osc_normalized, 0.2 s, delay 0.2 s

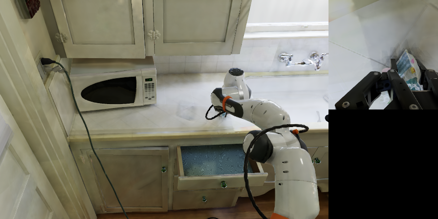R 694 -465 25, 14 -10 -98, 75 66 4, 32. Camera 25 421 1064, 59 -42 -69, -58 -81 0

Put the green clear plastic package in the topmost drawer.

[-0.067, 0.048, 0.188, 0.000, 0.000, 0.000, 0.99]
